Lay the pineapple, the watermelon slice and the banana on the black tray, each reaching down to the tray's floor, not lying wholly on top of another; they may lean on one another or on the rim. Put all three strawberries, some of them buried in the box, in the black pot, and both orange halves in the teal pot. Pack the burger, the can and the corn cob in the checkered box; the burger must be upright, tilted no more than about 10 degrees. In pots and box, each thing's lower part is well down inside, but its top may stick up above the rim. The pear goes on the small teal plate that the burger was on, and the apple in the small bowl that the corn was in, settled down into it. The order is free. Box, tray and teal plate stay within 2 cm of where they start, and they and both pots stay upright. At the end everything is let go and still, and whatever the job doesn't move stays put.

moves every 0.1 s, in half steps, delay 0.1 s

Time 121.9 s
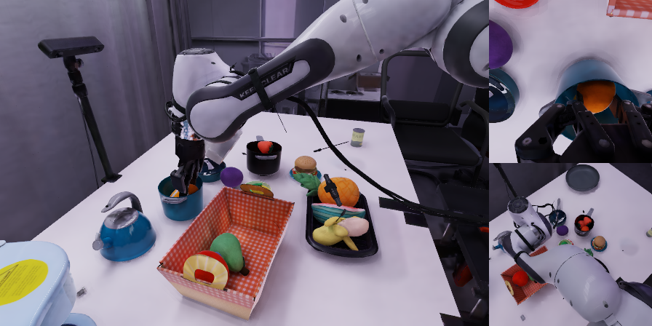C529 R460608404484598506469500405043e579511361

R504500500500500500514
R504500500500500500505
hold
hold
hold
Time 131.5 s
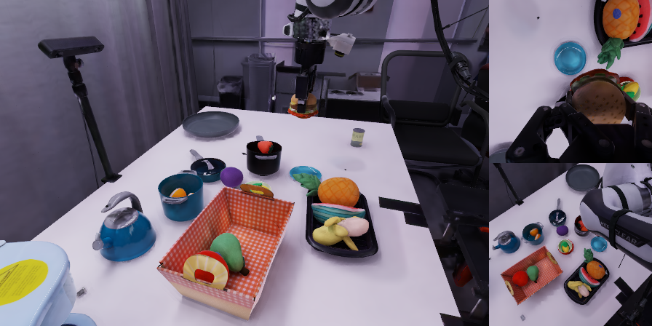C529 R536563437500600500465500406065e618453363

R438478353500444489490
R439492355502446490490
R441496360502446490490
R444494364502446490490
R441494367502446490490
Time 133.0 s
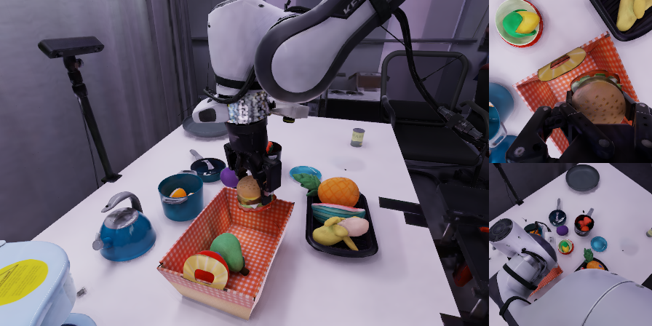C529 R503591371511599500563493423065e598465353

R486596511504486502490
R488582512504492502490
R491566511504494502490
R493558512504496502490
R492544514
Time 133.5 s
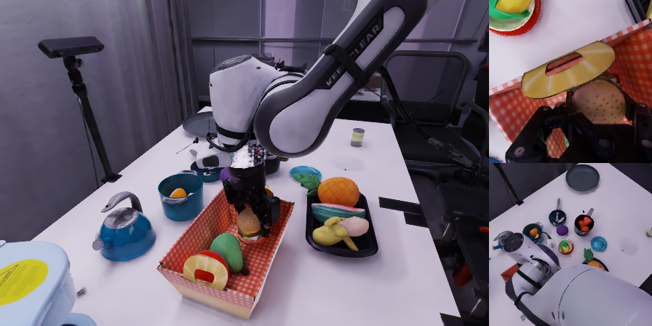C529 R502610371512599500569492428065e590475356

R494532515505498502490
R493518516505498502490
R493506516505498502490
R494500515505498502490
R494498515506498501490
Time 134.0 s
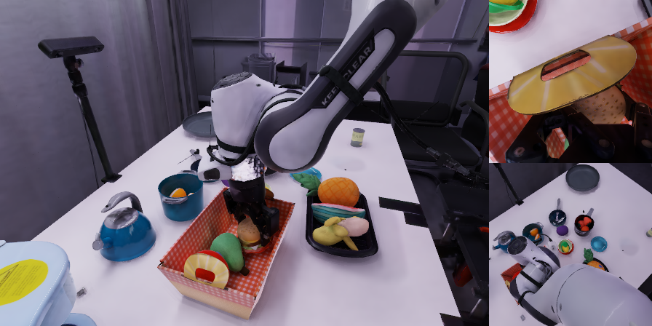C529 R502616371511599499569492428065e588479357

R496498514506498501490
R496498514506498501490
R497500512
R499500508
hold
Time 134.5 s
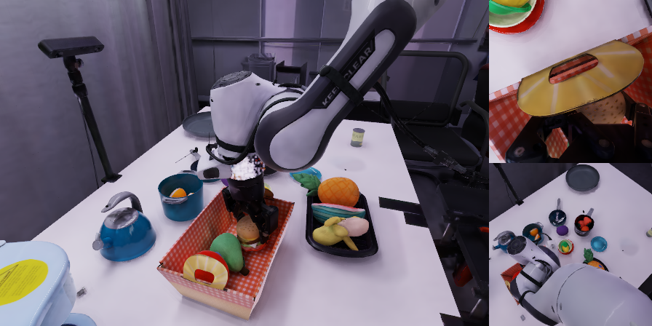C529 R502615373511599501570493429065e588479357

hold
hold
hold
R499500497500500500514
R499500497500500500513
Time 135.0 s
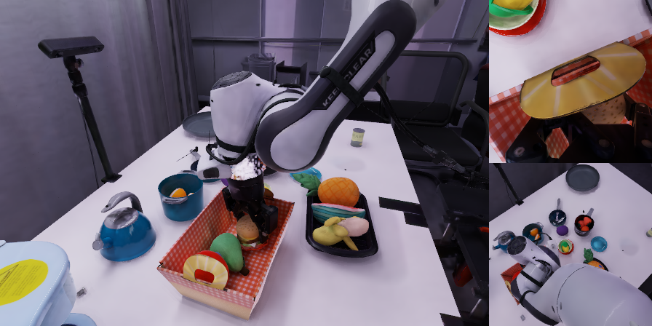C529 R502615373511599502570494429065e588479357

R499500497500500500513
R501500498500500500507
hold
hold
hold
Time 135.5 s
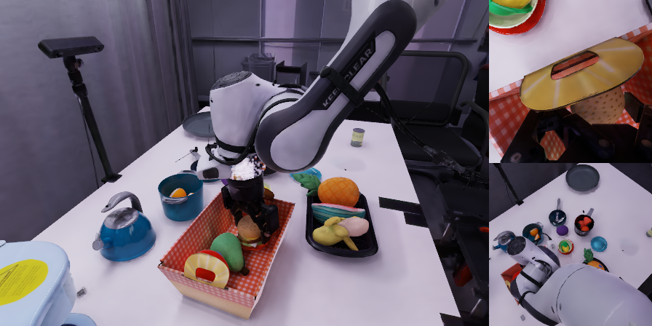C529 R501615373511599502570494429078e588479357

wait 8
R498484499
R496468498
R495440498501488503500
R495416498504478506500
R494400489509458510500
R501396478512444512500
R506404461514434513500
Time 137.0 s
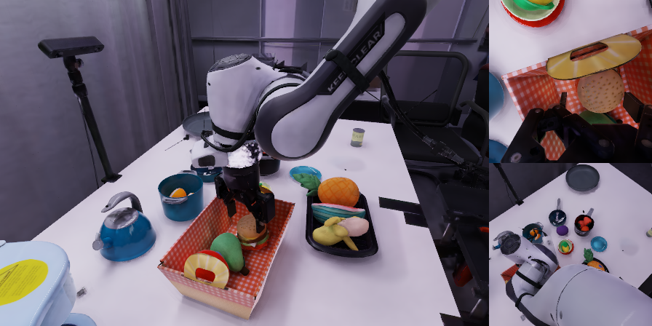C529 R497607374506600506578500437078e591475355

R508412451517430512500
R508424442519428511500
R505430439522428510500
R501442433525430509495
R498452429525430507495
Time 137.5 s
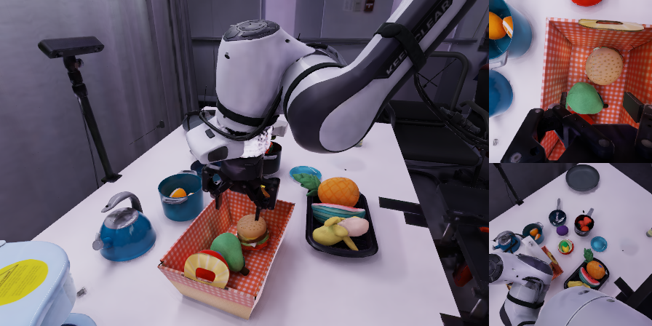C529 R493593365491598519596513476078e597465349

R499468438524438504495
R501480448521446503500
R505488474515464500500
R510490493509480500500
R512488507504490500500
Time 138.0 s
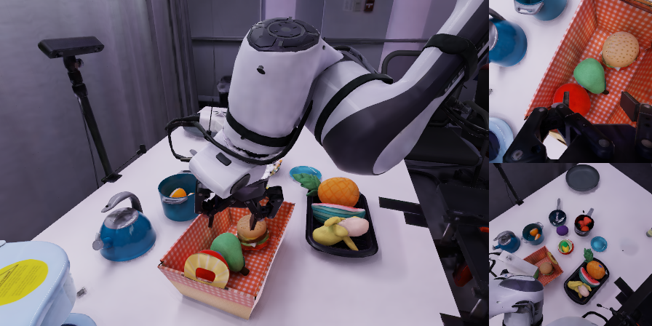C529 R490590353481594527598517510072e598462343

R510486511503494499500
R510486511
R512486507
R511486505
R510490502
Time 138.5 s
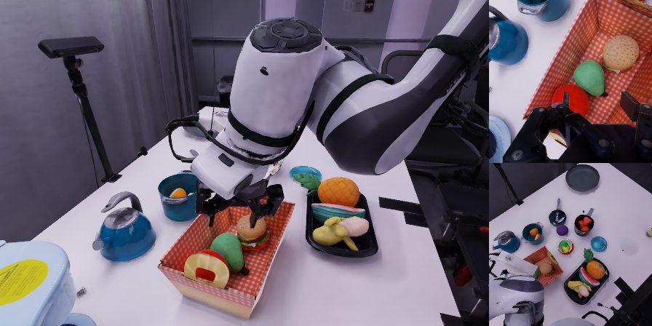C529 R490590353480594528598517513072e599462343

R508494501
R504498502
hold
hold
R498504499
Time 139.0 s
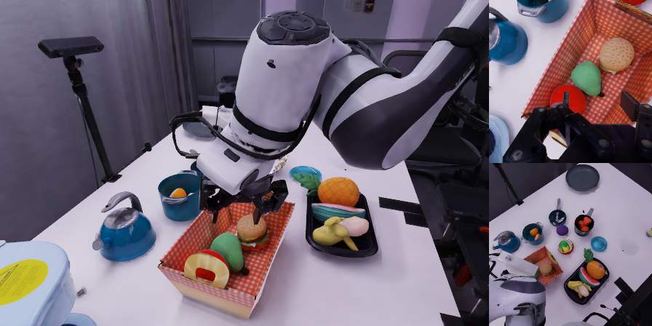C529 R492588354480594528598516513072e600460343

R496504498
R497504497
R497504497
R497504497
R497504497
R497504497
R496504498
R498504499
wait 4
R496498500
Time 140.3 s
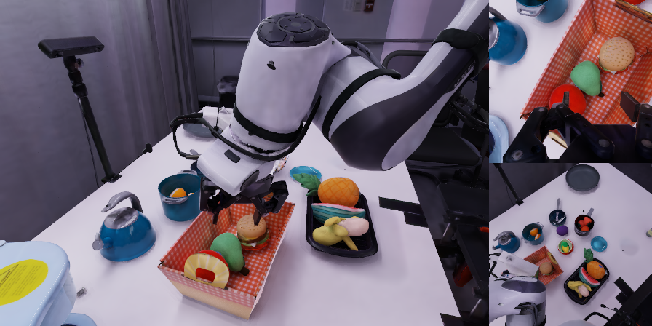C529 R492589354480594528598516513072e599461343

R496498500
R493514501
R491530505
R484558511
R479582517
R474592524
R472594529
R471582526
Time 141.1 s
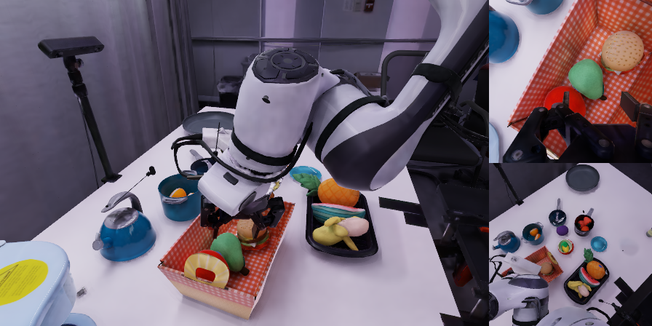C529 R491600355481595526598516514072e595466345

R472570525
R472560523505502504500
R473554521505502504500
R477542518505500504500
R481536513
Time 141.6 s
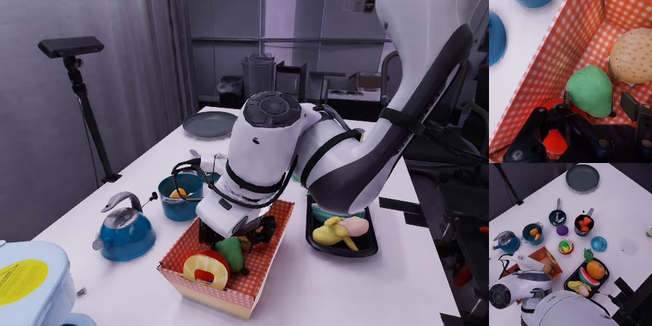C529 R489612359481595525598516513072e588475347

R485524509
R489518504
R492512503
R495508502
R497506503
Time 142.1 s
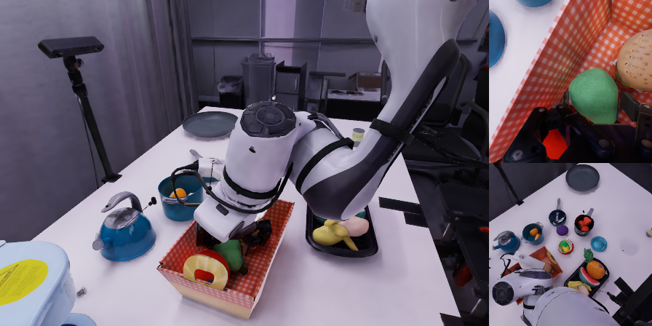C529 R487615360480595525598517514072e586478347

R497506503
R497502501504502500460
R498498499504502500460
R500498500503502499460
R504500502503502499460
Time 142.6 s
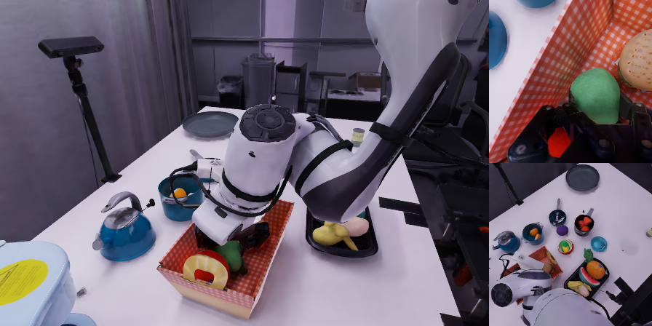C529 R486616360479594527597518514060e586479346

R504500502501502498460
R504500502501500498460
R504500502
R504500502
R504500502
R504500502
R504500502
R504500502
R504500502
R504500502
R504500502
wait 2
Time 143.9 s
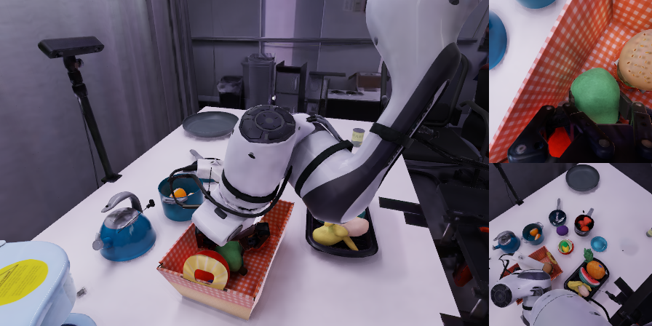C529 R486616360480594527598517514059e586479346

R503490503
R503482508
R501462512
R501444518
R500410515497510501490
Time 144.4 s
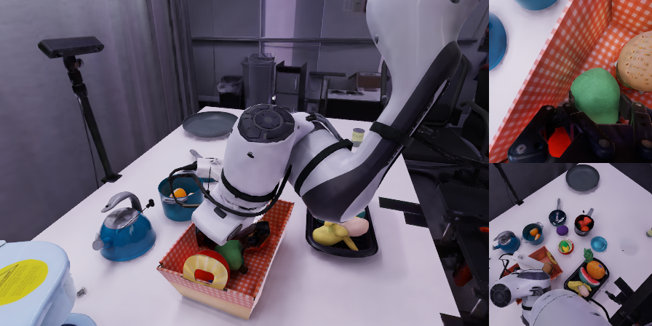C529 R486615361480594528598516514059e586478346

R500380511494518504490
R503344503489532504490
R510322498487540505490
R529314513487546505490
R545318531489548506490
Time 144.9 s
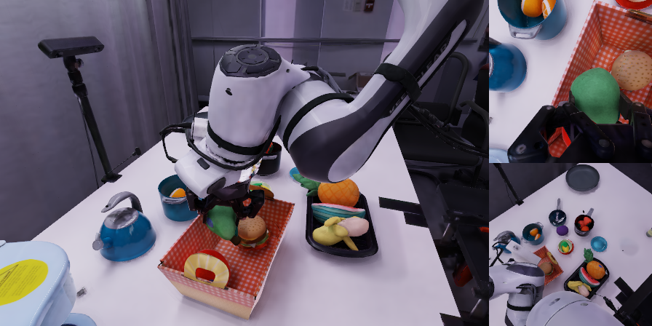C529 R484594364484594529598518497059e593469347

R575366568489552506490
R599410598488554508490
R613470620488556508490
R620508629490556509490
R616530628490556509490
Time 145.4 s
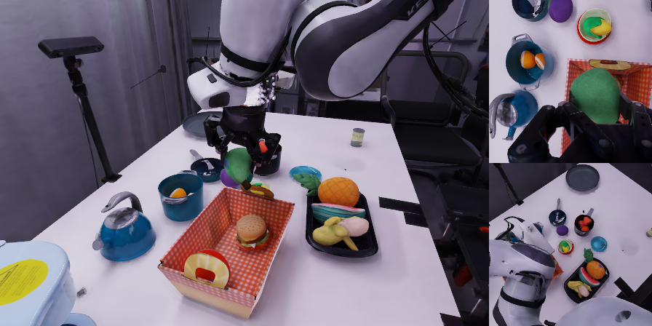C529 R496574381492595529592519466059e605457349

R606536621491554511490
R599534618492554514490
R594530618494554515490
R592530619495554515490
R589530620497556516490
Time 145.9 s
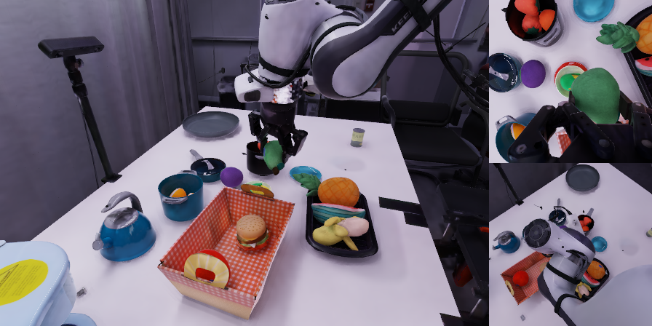C529 R517583407501596528575518436059e609456356

R586534623497556516490
R583538624499556517490
R579548624500554515490
R576556625500554515490
R565574611502552514490
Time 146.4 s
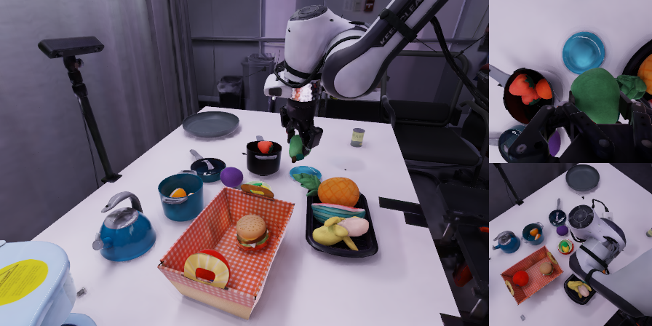C529 R537591432508596527549520415059e610458363

R551586603504552515490
R521590571505540513490
R497590542503528512490
R480578522503518512490
R475564513504510511490
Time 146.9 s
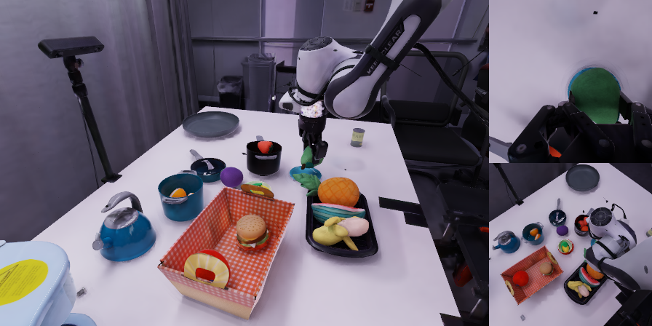C529 R549607445512596525526521406059e605467371

R476546514504508511490
R478530514504506511490
R480512515505504509490
R482500516505504509490
R482494516505504509490
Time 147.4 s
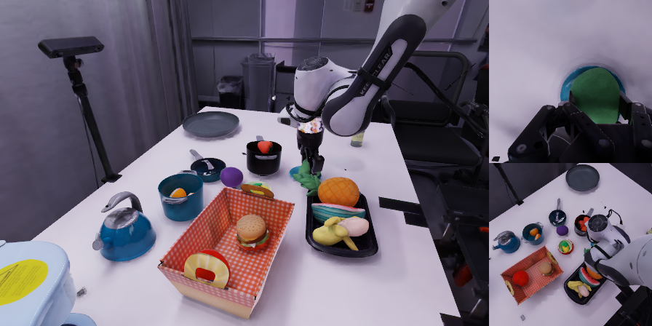C529 R548616445512596524523521405058e601473374

R482494516505504509490
R483494514505504509490
R484494512503504508490
R487496510503502508490
R490498507
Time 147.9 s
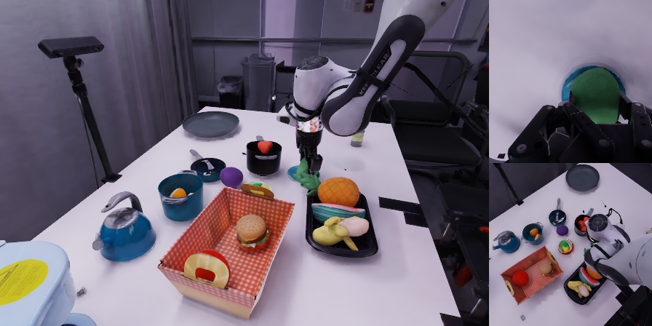C529 R546616446510596526522523405058e601473374

R496500505
hold
hold
hold
hold
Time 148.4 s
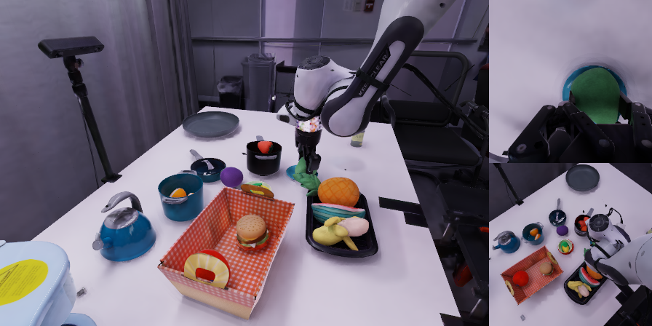C529 R546616447509596526521524405058e601473374

R501498498500500500521
R501498498498500499521
R501498498498500499521
R501498498500500500514
hold
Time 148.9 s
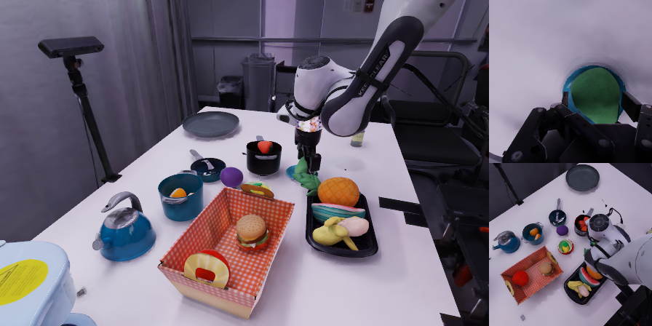C529 R546616447509596526521524405077e601473373

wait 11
R501480494
R499462488
R494434480498514504500
R493410471495530507500
R481404454491550511500
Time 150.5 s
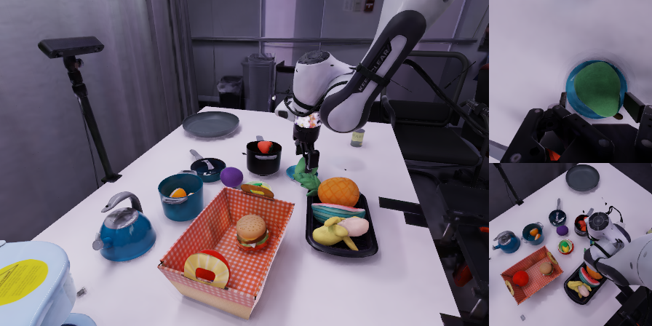C529 R543611447507596527518525405079e602471372

R469406441488564517500
R453420427487572519493
R445436421486576518493
R437450420485576515491
R430458426485578513500
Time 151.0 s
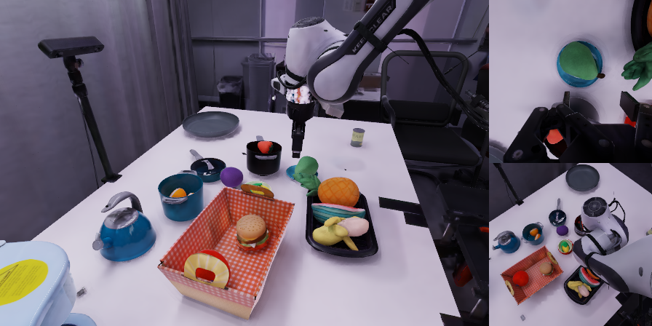C529 R535595438505598520476520405071e605463365

R423464431485578513492
R422466435486578511495
R419474436484578511492
R416478437483580508500
R414490438484580506492
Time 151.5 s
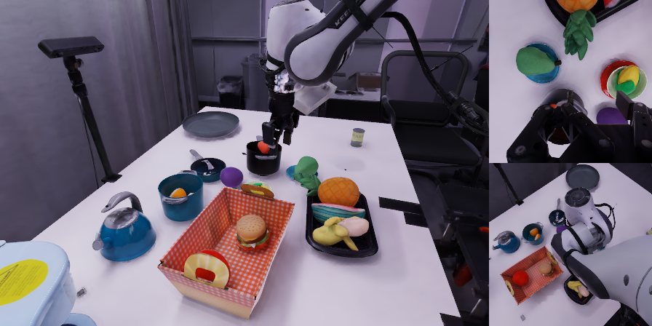C529 R520588424501599510432508427060e603462360

R410500441483578504495
R422512453486568502494
R434520462487556501500
R460520482492536499500
R477518497495522496500
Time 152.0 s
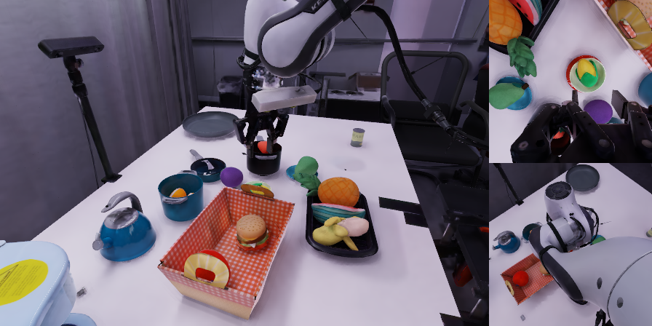C529 R506586413498600502408499461051e599465357

R489514504495512496500
R494510504495506496500
R495508502495504496500
R496508500495504496500
R495508502
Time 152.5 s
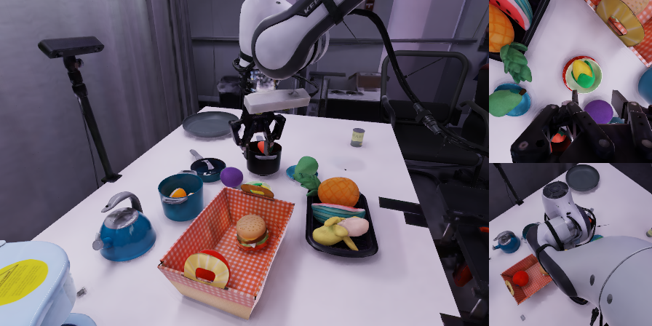C529 R505587413499600501406499467051e597467357

R495506502
R497504501
hold
hold
hold
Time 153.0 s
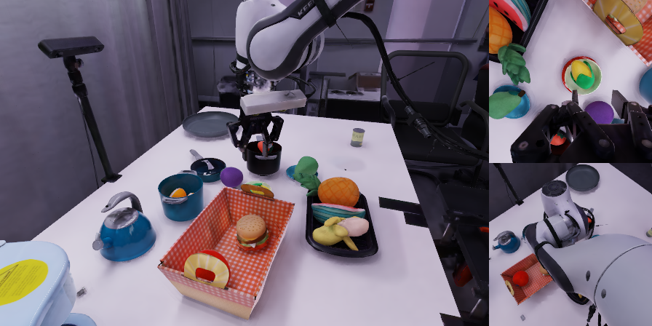C529 R504588413500600500405500468051e596469358

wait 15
R504502500
R504502500
R503502499
hold
hold
hold
hold
R501518503502486501500
R503534503502472501500
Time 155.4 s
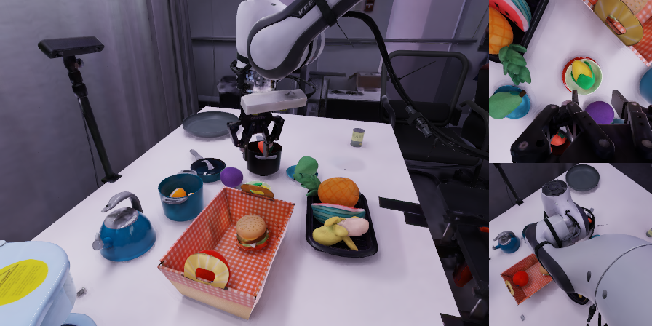C529 R504588413501600500405500468051e596469358

R501562507502450501504
R497582512501436503500
R493592516503440503506
R489594519503448503500
R486586518505466502500
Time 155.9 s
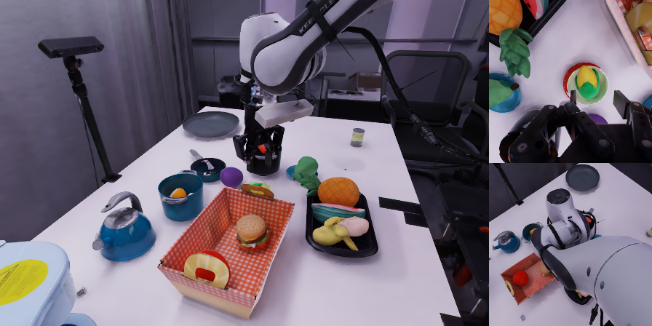C529 R507597412501600498418500443056e595472360

R482578516505478502500
R478564514505486504500
R474556515505490504500
R473546517505492504500
R473540517505494504500
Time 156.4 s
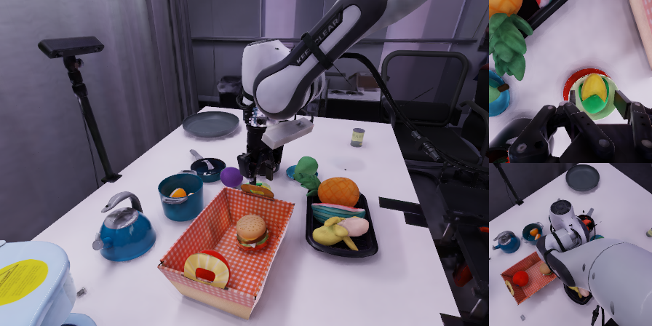C529 R508608412502600498423500436057e592477363

R473538517505494504500
R475538517505494504500
R475538517505494504500
R475536517505494504500
R473530517505494504500
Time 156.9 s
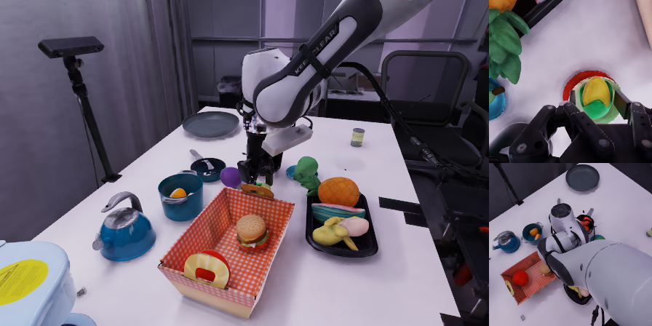C529 R508612412502600498424501436057e591479363

R474524515505494504500
R474520515505494504500
R474518515505494504500
R476516516503494503460
R476514516503494503460
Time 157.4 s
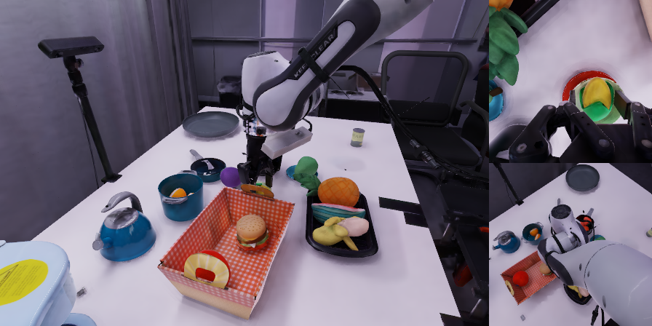C529 R508613412502600499424501435056e590480363

R478514514503496503460
R486512511503496503460
R490512507501498503460
R493512506502498501460
R494512504502498501460
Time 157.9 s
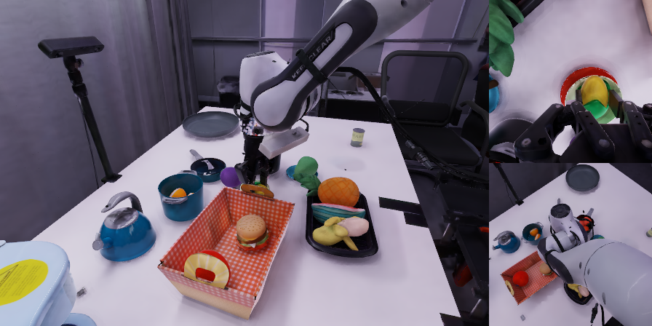C529 R506613414500600499425500434042e590481364

R496512505
R497512503
R499512502
R499512502
R499512502
R501502498
R502494496
R502472495
R504452495
R504412495499490497490
R508376492500482496490
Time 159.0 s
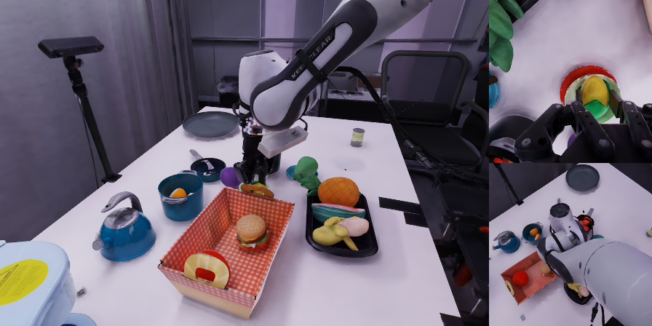C529 R505612414500600500425500433042e590480364

R507340475498472490490
R506316457497464488490
R495326417495460487490
R485346384496458485490
R476392352494456484490
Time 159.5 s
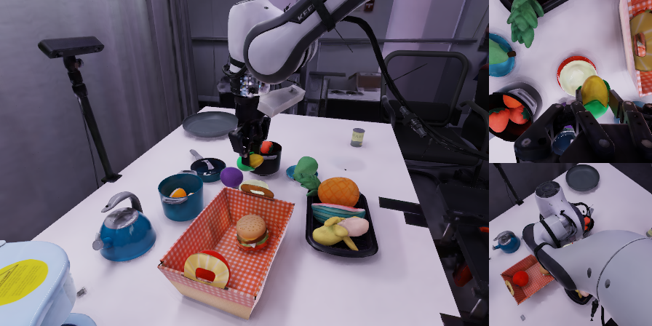C529 R501586410503600500440502420042e596471360

R469432333495456482490
R464472329495456482490
R461496334496456483490
R464540353496456485490
R464576373496456485490
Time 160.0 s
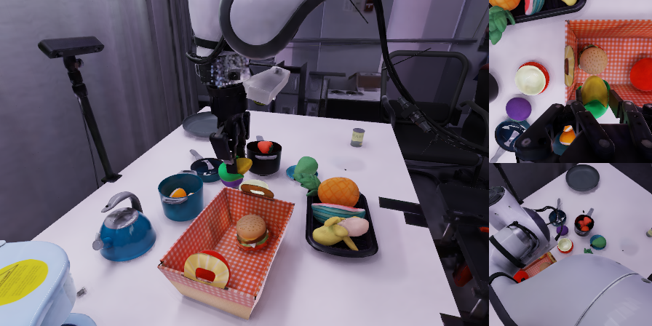C529 R492576378510600499465502406042e594468351

R477616413494458484490
R484642447494460484490
R492634479495468487490
R493616497497478492490
R490584502499486497490
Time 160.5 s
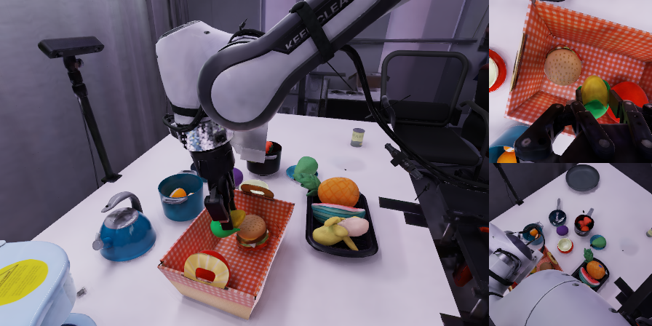C529 R490598362518598498489500401042e585480348

R491560500500492500490
R491538500
R494524499
R494510499
R496502500
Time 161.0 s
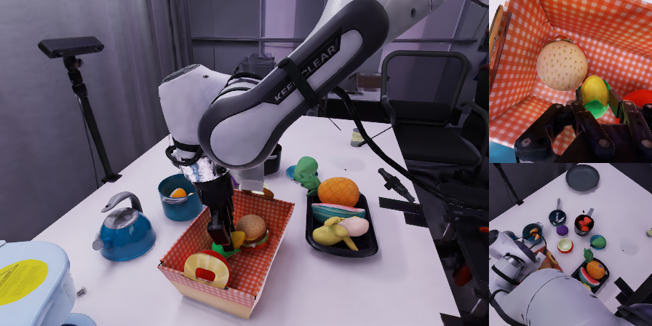C529 R489611363519598498493499400042e581489349

R496496500
R496494498
R496494498
R498494499
R499496497
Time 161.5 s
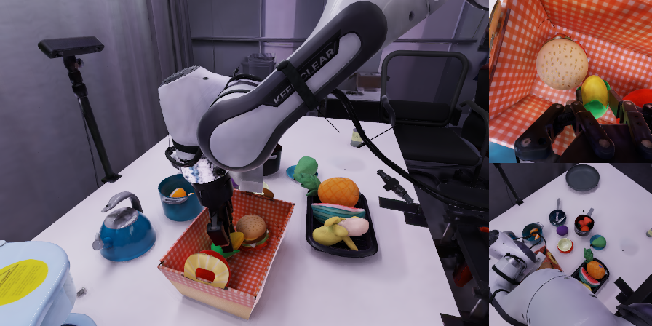C529 R489611363519598498494499400042e581489349

R501496498
R501498498
hold
hold
hold
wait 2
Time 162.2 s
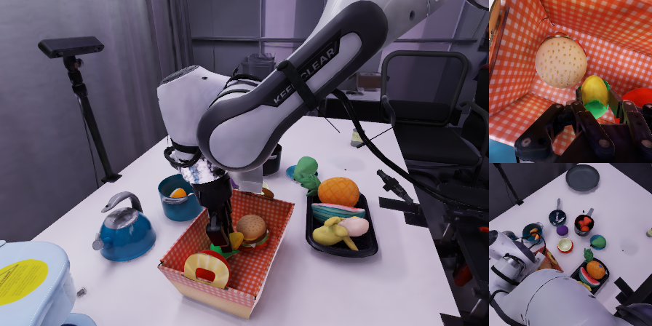C529 R488611362519598498494499400042e581489349

hold
hold
hold
hold
hold
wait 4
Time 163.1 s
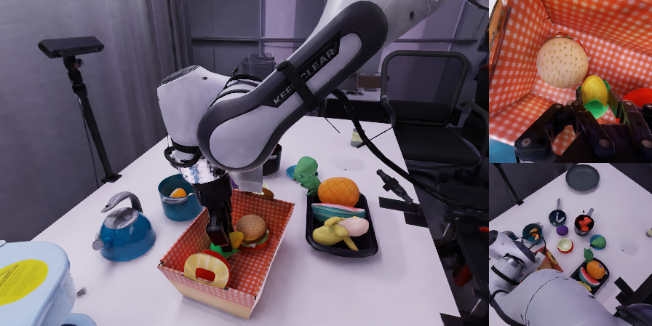C529 R488611363519598499494500400041e581489349

hold
hold
hold
hold
R503498499501500498516
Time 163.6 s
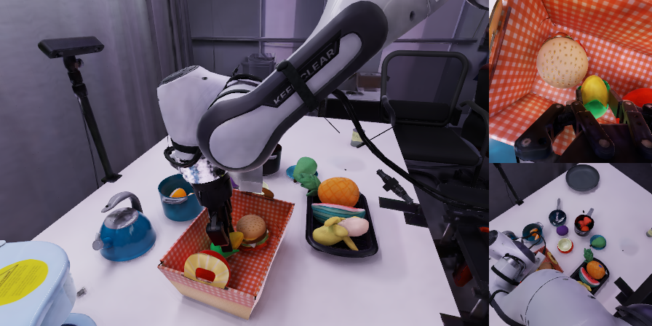C529 R488611363519598499494500400041e581489349

R503498499501500498516
R501498498500500500516
R500498500500502500509
hold
hold
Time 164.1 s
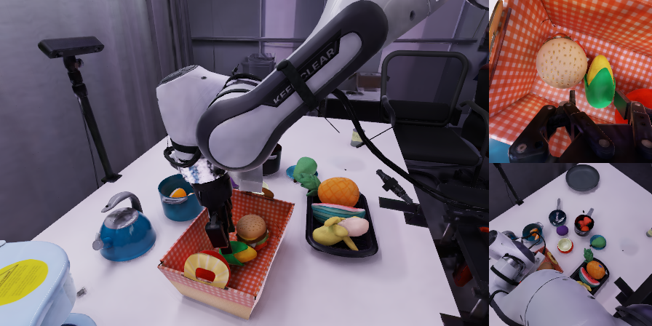C529 R489611363519598499494500400057e581489349

hold
hold
hold
hold
hold
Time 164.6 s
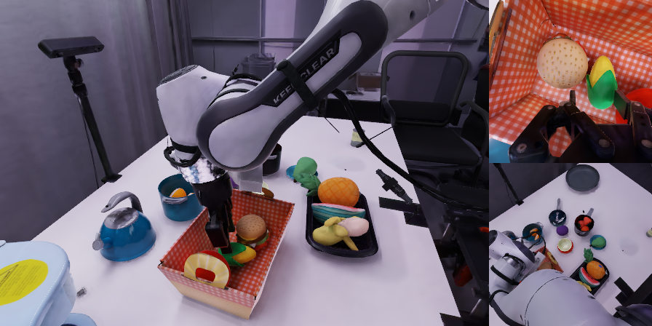C529 R489611363519598499494500400057e581489349

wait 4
R496484498
R495466498
R490452498498508504500
R488444497497516507500
R492448494492536514500
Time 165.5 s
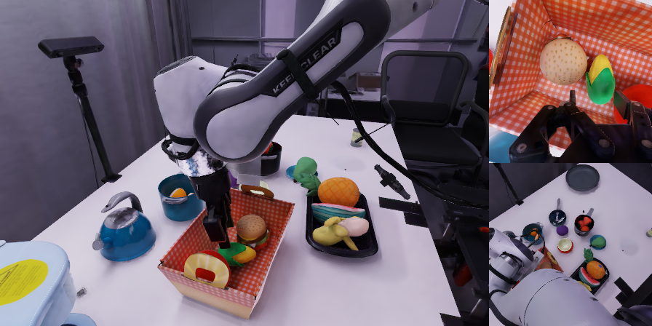C529 R487606363518598499492501400057e582487349

R498456495485552520500
R504462495481562522500
R510466498480568526500
R512466492476570524507
R515466485475570522507
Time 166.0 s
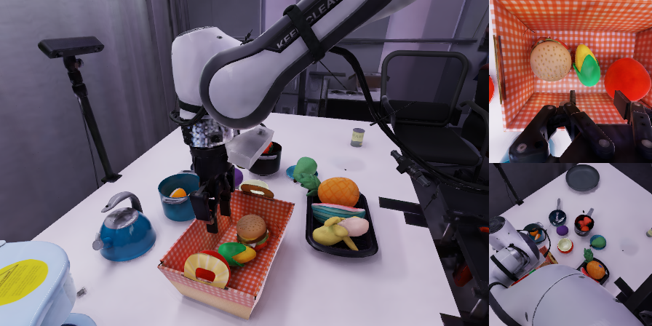C529 R484597363505599487459490409058e587479351

R517466477471570520513
R517466472470570518508
R518470469467570516515
R519472467466568513509
R521484468465566511514
